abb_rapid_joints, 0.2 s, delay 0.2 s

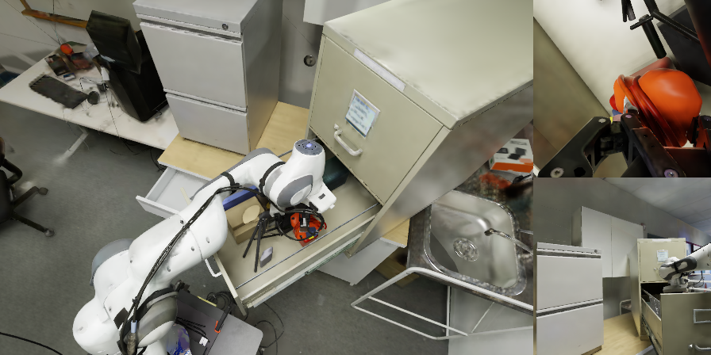R joints -26 7 0 -94 -10 98 45, 510 -300 263, -10 -12 -99, 93 34 -14, 44. Camera 109 -350 1113, 51 24 -83, 42 -91 0
MoveAbsJ [-26.3,7.1,0.0,-94.5,-9.8,98.5,44.9], vmax, fine, tool0;
g_MoveTo 44.3;

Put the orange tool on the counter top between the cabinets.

MoveAbsJ [-27.8,1.4,-1.3,-97.2,-10.0,96.3,41.9], vmax, fine, tool0;
g_MoveTo 0.3;
